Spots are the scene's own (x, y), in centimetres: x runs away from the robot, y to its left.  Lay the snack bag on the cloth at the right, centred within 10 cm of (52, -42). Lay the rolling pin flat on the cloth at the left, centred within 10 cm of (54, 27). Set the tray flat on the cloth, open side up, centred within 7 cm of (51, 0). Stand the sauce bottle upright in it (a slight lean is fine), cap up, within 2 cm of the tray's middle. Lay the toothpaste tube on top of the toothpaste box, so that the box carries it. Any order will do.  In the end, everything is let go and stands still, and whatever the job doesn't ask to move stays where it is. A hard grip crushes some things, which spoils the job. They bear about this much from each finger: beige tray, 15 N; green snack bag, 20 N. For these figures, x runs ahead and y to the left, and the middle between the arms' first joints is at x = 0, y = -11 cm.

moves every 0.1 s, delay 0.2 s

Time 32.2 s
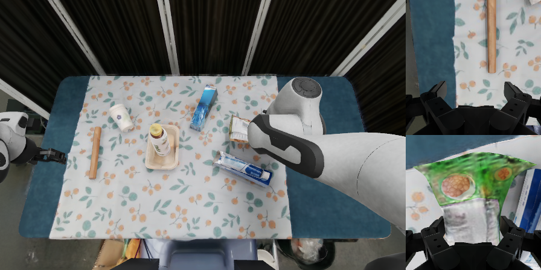C569 R555694319495600500471499404076e565561225 L377672287501600500600499501085e419549195

R504531497
R502531500
R500529501
R501520502
R501513502
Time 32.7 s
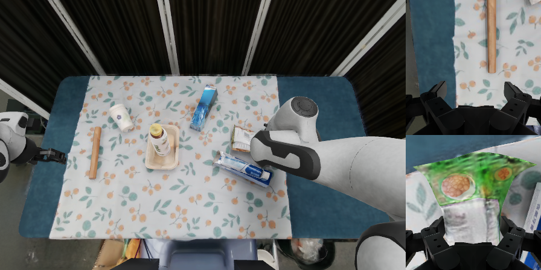C569 R559710314494600500471499404076e569566232 L377672287501600500600499501085e419549195

R501504502501500500509
R500502502500500500509
R501501501500500500507e494500501
Re494499501
R500494500
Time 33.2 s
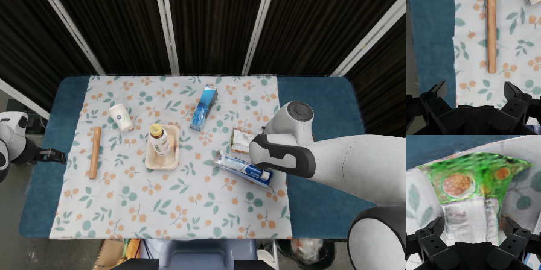C569 R559715315494600501471499404085e570569235 L377672287501600500600499501085e419549195

R500487500
R501477499
R500471498
R499462498
R500457498
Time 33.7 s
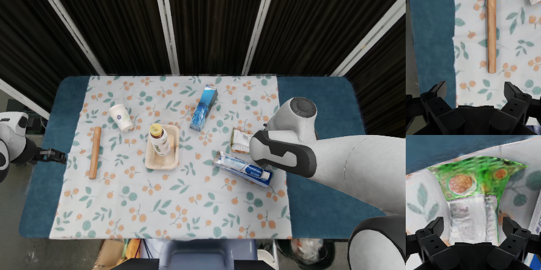C569 R559709316495600501471500404085e568566231 L377672287501600500600499501085e419549195

R499461498
R499468498
R499482498
R500489499
R499497499
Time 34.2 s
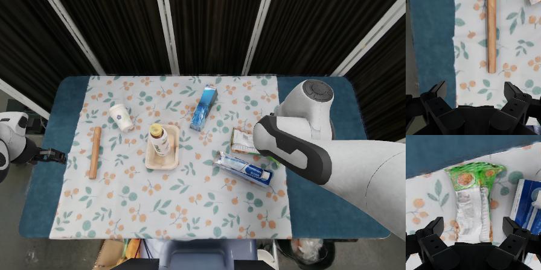C569 R559689315495600501471500404085e564558220 L377672287501600500600499501085e419549195

hold
hold
hold
hold
hold
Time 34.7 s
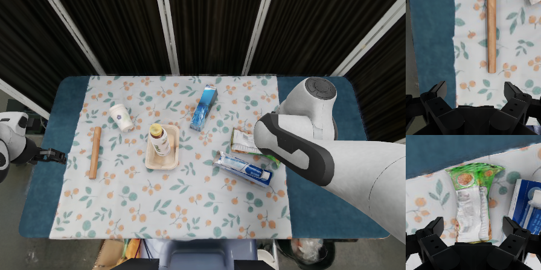C569 R559688315495600501471499404085e563557219 L377672287501600500600499501085e419549195

hold
hold
hold
hold
hold
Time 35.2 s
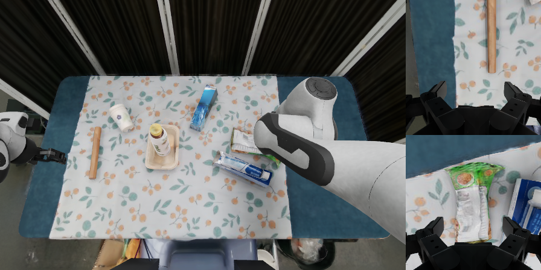C569 R559688315494600501471499404085e563557219 L377672287501600500600499501085e419549195

hold
hold
hold
hold
hold
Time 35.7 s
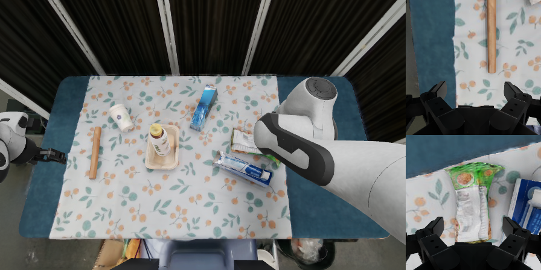C569 R559688315494600501471499404085e563557219 L377672287501600500600499501085e419549195

hold
hold
hold
hold
hold
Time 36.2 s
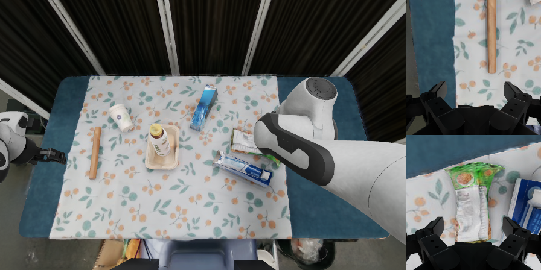C569 R559688315494600501471499404085e563557219 L377672287501600500600499501085e419549195

done
